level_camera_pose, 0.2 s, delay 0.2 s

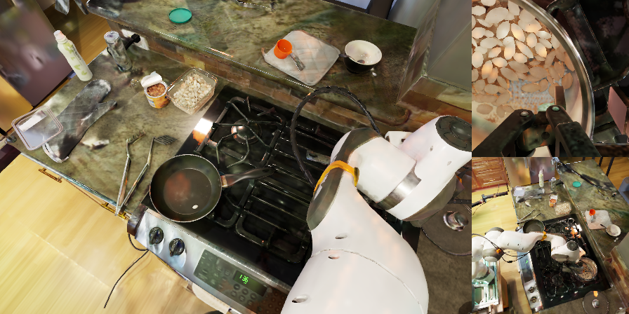R 386 653 241, 12 99 8, -81 14 -56, 40. Camera 987, 2 88 47, 100 -3 0
R596663310512599508419514444040

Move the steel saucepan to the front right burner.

R597663311514599510419517444000
